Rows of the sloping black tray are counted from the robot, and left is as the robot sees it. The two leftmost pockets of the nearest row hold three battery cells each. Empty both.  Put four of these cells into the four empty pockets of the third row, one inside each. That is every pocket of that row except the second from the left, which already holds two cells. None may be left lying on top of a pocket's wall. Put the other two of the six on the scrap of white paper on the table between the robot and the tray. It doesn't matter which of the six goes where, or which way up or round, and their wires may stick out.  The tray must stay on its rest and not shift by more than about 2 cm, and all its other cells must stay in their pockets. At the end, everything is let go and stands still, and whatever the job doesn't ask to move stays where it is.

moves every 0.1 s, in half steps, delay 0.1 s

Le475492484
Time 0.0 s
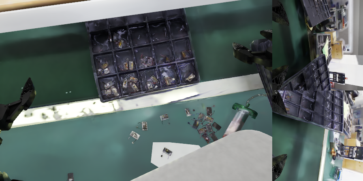C571 R581660350466556575591500541093e586657233 L414663321509528596600501491093e450655185

Le450480470
Le438474465
L500506498e438470467
L502506498e438468471
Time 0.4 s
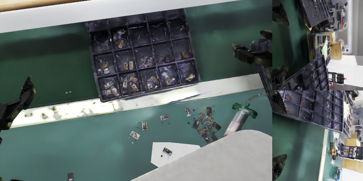C571 R581660350466556575591500541093e586657233 L414662321508527596600501491093e442652180

L502506498e438464473
L500506498e430456473
L498506498e426450475
L500506498e423444478
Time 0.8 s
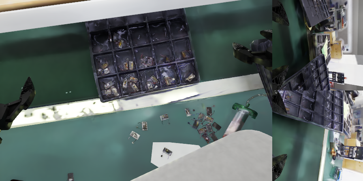C571 R581660350466556575591500541093e586657233 L414662321509527596600501490093e432646176

L500504498e421440482
L500504498e421436486
L498504498e422434492
L498504498e424430499
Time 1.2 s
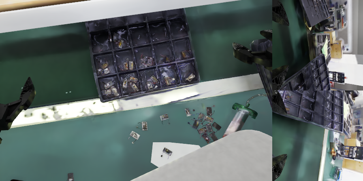C571 R581660350466556575591500541093e586657233 L415662321509527596599502490093e421637173

L498504500e426428503
L498504500e427426509
L498504498e431424515
L496504498e434422519
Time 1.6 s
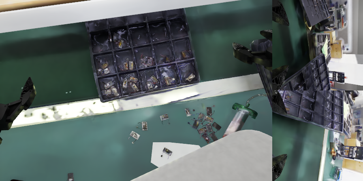C571 R581660350466556575591500541093e586657233 L415662321509527596599502490093e410627174

L498504500e436422525
L498504500e440422532
L498504500e443422538
L496504500e447422542
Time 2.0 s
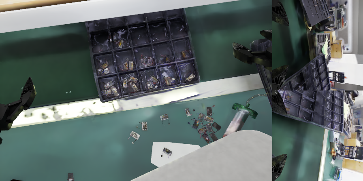C571 R581660350466556575591500541093e586657233 L415662321509527596599501490093e401616177

Le455426545
hold
hold
L496498502
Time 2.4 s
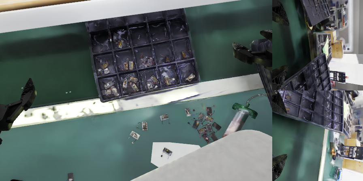C571 R581660350466556575591500541093e586657233 L415663321509528596599502490093e396608182

L498496502
hold
hold
hold
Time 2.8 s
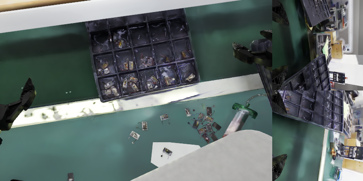C571 R581660350466556575591500541093e586657233 L415663321509527596600501490093e395606183

hold
hold
hold
R470508494500492498460
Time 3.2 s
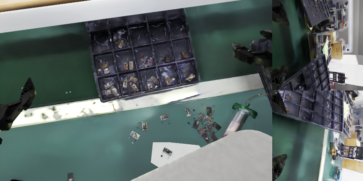C571 R581660350466556575591500541093e586657233 L415663321509527596600501491093e394605183

R443516488500484498460
R427520485500482498460
R429520483500482496462e522500477
R427520483500480496477e533498480
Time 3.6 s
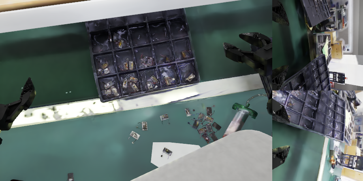C571 R571663348460556572587499550051e585657231 L415663321509527596600501491093e394605183

R431522481500480494487
R453514489500488498495
R451514486500486496500
R441518486500482494500e530494498
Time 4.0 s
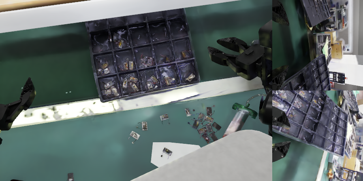C571 R559666345453557568581496559034e589657228 L415663321509527596600501491093e394605183

R427524481501480492500e536492501
R459518487500488494500
R451516484498486494500
R443518484499482490500
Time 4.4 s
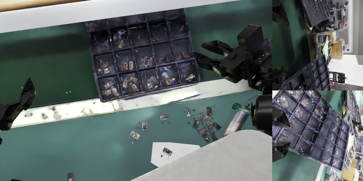C571 R548669343449559563573492567034e593656228 L415663321509527596600501491093e394605183

R427520483501478488500
R455514491501486492500e521492518
R453514489501486490500e524490526
R445518486501482484500
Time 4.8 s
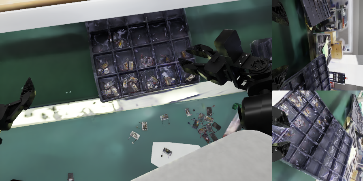C571 R537672340446562556565488575034e596655232 L415663321509527596600501491093e394605183

R429520481499478484500
R433522481499478484500
R431522481499476482500
R443518484499480484500
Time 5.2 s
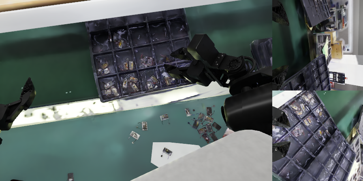C571 R525676336446568549552482584034e598653240 L415663321509527596600501491093e394605183

R443518484497480482500
R439524484498476478500
R449516486499480482500
R453518487497482480500
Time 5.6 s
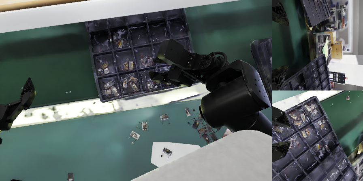C571 R513681333448576539536478591034e596649252 L415663321509527596600501491093e394605183

R445524484496478476500
R455514489499482484500
R462514493499484484500e465486536
R465520491497484482500e459484537
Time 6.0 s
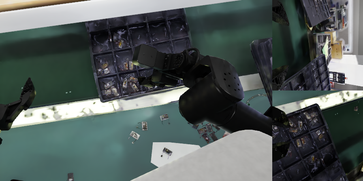C571 R505685330455583532522476595034e591645262 L415663321509527596600501491093e394605183

R457520487497484484500
R474510496499490490500
R482510497499492490500
R484512497499492490500
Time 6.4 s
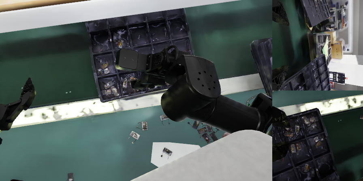C571 R499688328460588527511476596034e586642268 L415663321509527596600501491093e394605183

R482512497499492492500
R486510499498494494500
R488508497498494494500
R488508495498494494500
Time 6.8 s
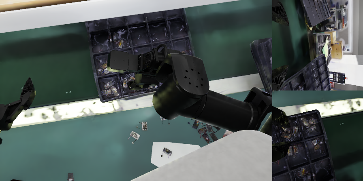C571 R496690328464590524505477597034e582640271 L415663321509527596600501491093e394605183

R488508497498494494500
R488508497498494494500
R492506497e484502499
R496502498e490506495
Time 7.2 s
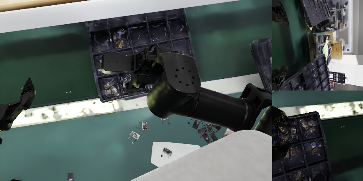C571 R494692327467592522501477597034e579639273 L415663321509527596600501491093e394605183

R498504498
hold
hold
hold
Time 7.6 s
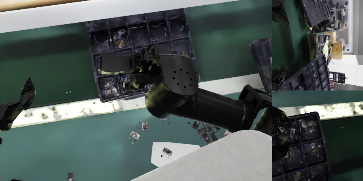C571 R493692327467592521500477597034e578639272 L415663321509527596600501491093e394605183

hold
R496514496
R492524493
R495528492
R494524494
R498514496
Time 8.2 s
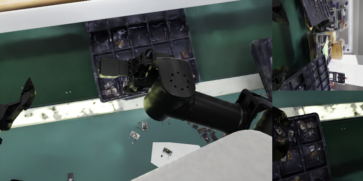C571 R492696326467592521500477597034e578641271 L415663321509527596600501491093e394605183

R498510498
R500510504
R500514504
R500514504
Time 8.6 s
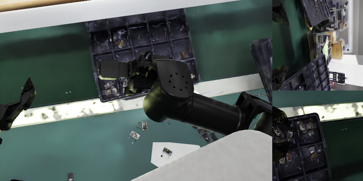C571 R492698326467592521500477597034e577642269 L415663321509527596600501491093e394605183

R500514502
R500510502
R500506500
hold
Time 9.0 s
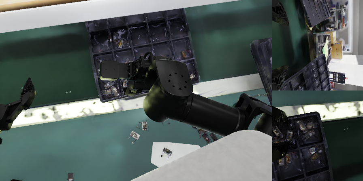C571 R492701326467592521500478597034e577642269 L415663321509527596600501491093e394605183

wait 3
R500504504
R500506506
R500508504
R500508502
